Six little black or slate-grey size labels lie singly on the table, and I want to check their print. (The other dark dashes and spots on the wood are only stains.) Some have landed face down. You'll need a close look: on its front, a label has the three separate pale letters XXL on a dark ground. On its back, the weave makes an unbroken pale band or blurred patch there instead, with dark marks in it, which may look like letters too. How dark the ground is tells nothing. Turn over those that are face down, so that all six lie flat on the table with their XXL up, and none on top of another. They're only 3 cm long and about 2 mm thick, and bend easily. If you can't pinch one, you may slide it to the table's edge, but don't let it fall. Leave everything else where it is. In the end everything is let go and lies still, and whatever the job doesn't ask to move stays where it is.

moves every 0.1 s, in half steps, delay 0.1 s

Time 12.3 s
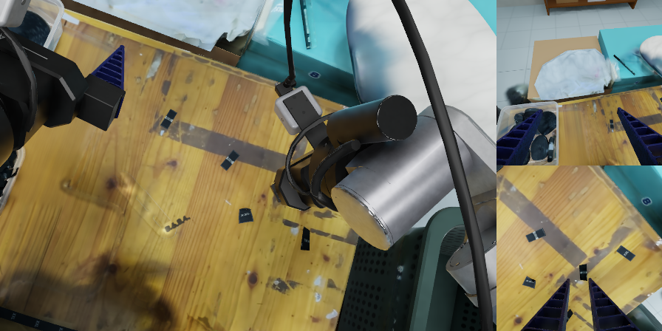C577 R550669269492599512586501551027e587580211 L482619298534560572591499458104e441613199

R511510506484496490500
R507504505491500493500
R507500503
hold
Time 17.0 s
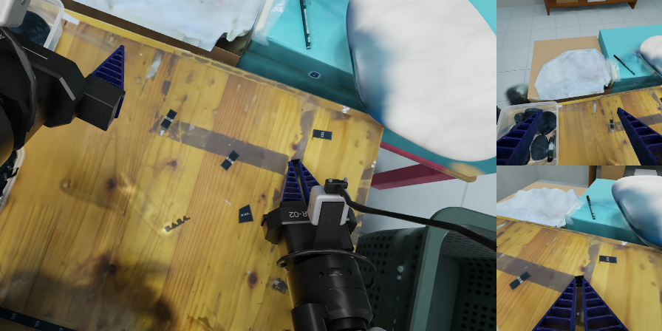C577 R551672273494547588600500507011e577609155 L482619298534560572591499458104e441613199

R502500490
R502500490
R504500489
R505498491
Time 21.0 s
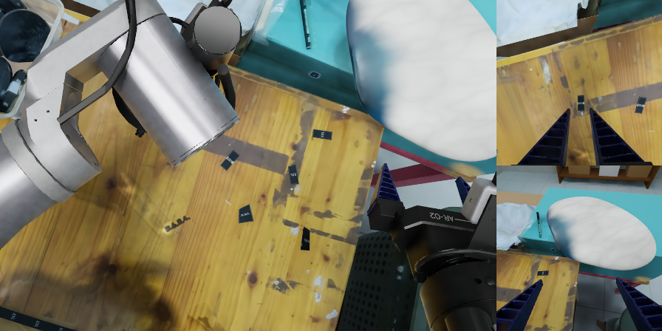C577 R586646268511558581599500487102e603593153 L507667289510598519588500452029e453597236

L504512499496500503500
L504510499496502503500e504486516
L506510499e500484516
L498506502498500502500
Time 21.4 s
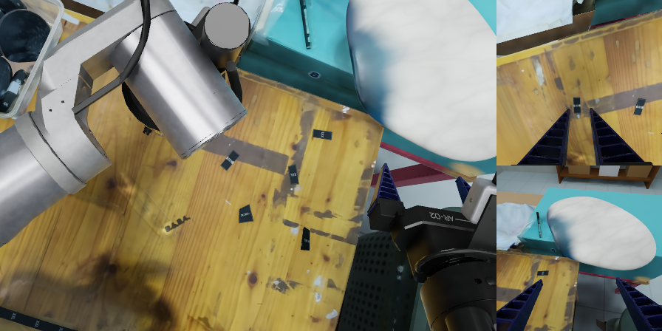C577 R586646268511558581599500487102e603593153 L508670289509598516587500451029e455596238

hold
hold
hold
hold
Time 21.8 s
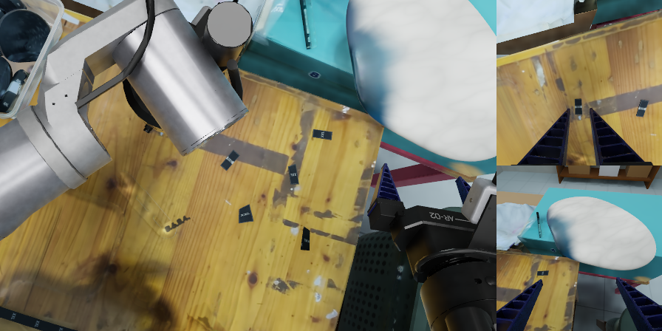C577 R586646268511558581599500487102e603593153 L508670289508598515587500451029e455595239

L500504500
L500510502
L500510502
L500510500
L500512502
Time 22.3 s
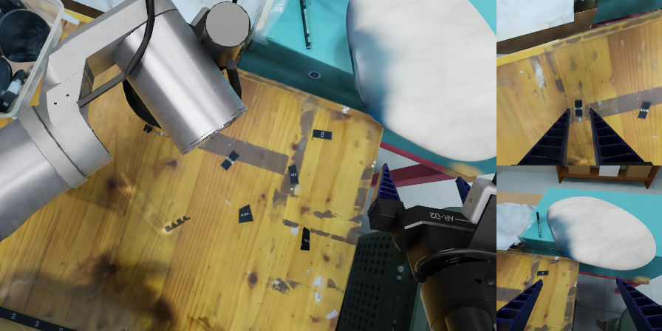C577 R586646268511558581599500487102e603593153 L508672289508599515587500452029e456595239

L498512502
L496510503500498500500e493494507
L498510502e493492509
L495510505
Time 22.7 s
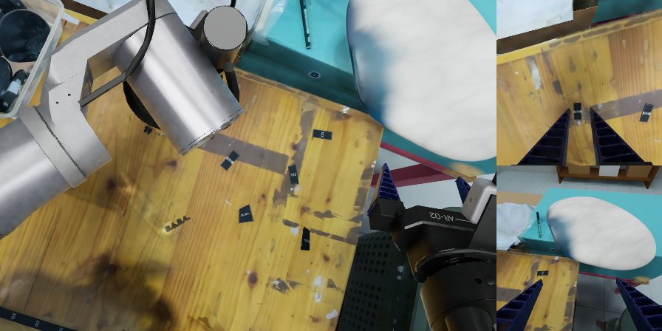C577 R586646268511558581599500487102e603593153 L508674289508599515588500452029e455594239

L498510500
L498508498
L497508496
L497510494
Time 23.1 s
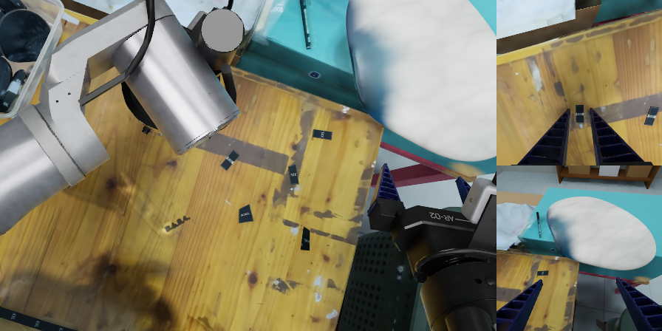C577 R586646268511558581599500487102e603593153 L508676289508599515588500452029e455594240

L497510496
L497510496
L500500500
L500500500
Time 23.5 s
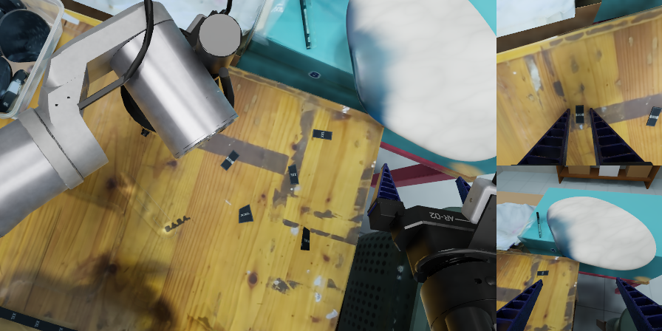C577 R586646268511558581599500487102e603593153 L508676289509598515588500452029e455594239

hold
hold
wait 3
L500504500
L500504500500500500482
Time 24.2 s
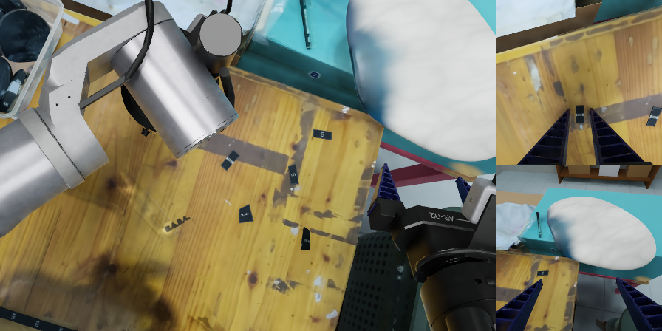C577 R586646268511558581599500487102e603593153 L508676289508599515588500452029e455594239

L500502500502500500482
L498502498500500500490
L497504496
L496504499
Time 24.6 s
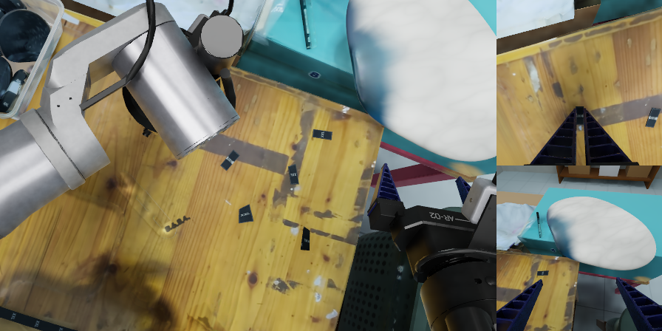C577 R586646268511558581599500487102e603593153 L508676289509598515588500452011e454595238

L496502499
L496502499
L498494500513500494500
L498486502528502486500
L504482499534504481500
L508482501534504481500
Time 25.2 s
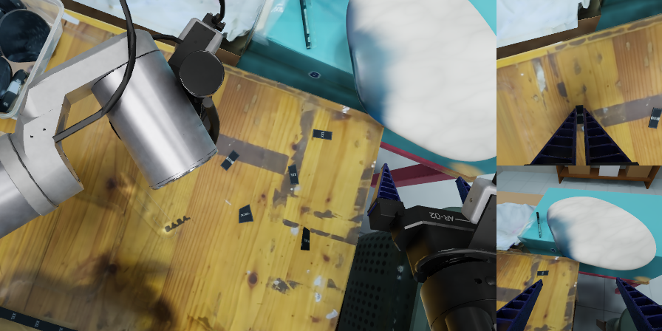C577 R586646268511558581599500487102e603593153 L507674290516594531588501452011e445599233

L509486503532504481500
L508488501531504479500
L507490503531504479500
L506494501532504481500
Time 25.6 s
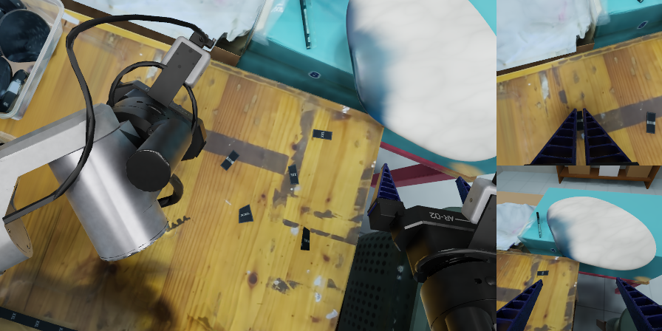C577 R586646268511558581599500487102e603593153 L509672292529582550586500450011e436604224

L505496503532502481500
L506498499530502481500
L506498501530502481500
L503500504529502479500
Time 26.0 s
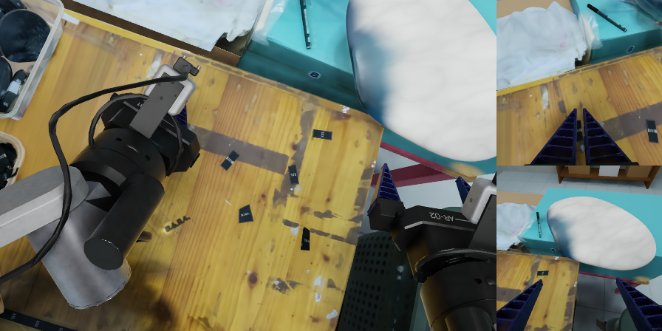C577 R586646268511558581599500487102e603593153 L511670294540563567585501448011e431608212

L498504500529502479500
L494508499530500481500
L489514494515498490500
L482520490
